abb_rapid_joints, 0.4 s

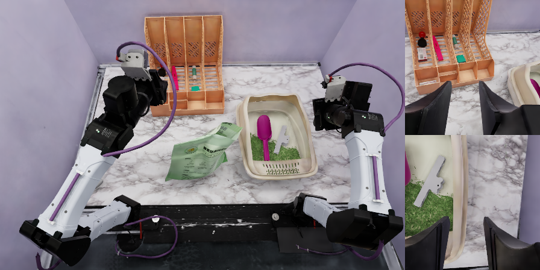R joints -12 62 68 -53 -2 -19, 271 -364 233, 67 -10 -73, 6 -98 19, 45. L joints -28 57 71 -22 -9 -14, 314 172 381, 95 -29 -15, -25 -94 21, 34. Camera -176 61 928, 50 -2 -87, -2 -100 1
T_ROB_R: MoveAbsJ [-11.9,61.6,68.3,-52.8,-2.4,-18.8], vmax, fine, tool0;
T_ROB_R: g_MoveTo 44.7;
T_ROB_L: MoveAbsJ [-27.7,57.5,70.9,-21.9,-9.3,-14.4], vmax, fine, tool0;
T_ROB_L: g_MoveTo 33.6;

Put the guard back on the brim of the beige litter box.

Stop;
